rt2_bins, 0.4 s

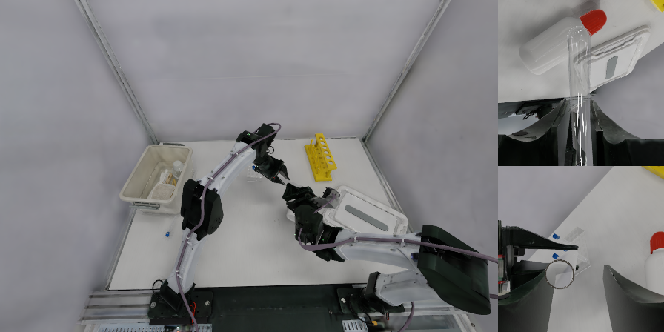R 321 -87 178, 98 -17 -8, -18 -68 -71, 45. L 379 -54 159, 9 -47 -88, 67 -62 41, 17. Camera -76 73 802, 63 0 -77, -2 -100 -2

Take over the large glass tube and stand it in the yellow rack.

0 128 128 128 128 128 128 122 128 128 128 128 128 128 255
